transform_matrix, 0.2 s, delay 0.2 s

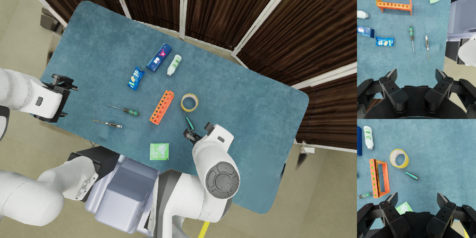R 390 -222 236, 17 7 -98, -21 -97 -11, 85. L 337 253 324, 3 1 -100, -100 1 -3, 85. Camera 399 -120 888, 5 1 -100, 39 -92 1
right matrix: 0.964 -0.205 0.166 0.390 -0.220 -0.973 0.073 -0.222 0.146 -0.107 -0.983 0.236; gripper: 0.085
left matrix: -0.011 -0.999 0.034 0.337 -1.000 0.011 0.007 0.253 -0.008 -0.034 -0.999 0.324; gripper: 0.085

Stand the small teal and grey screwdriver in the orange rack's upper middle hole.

right matrix: 0.967 0.183 0.179 0.404 0.166 -0.980 0.108 -0.217 0.195 -0.075 -0.978 0.190
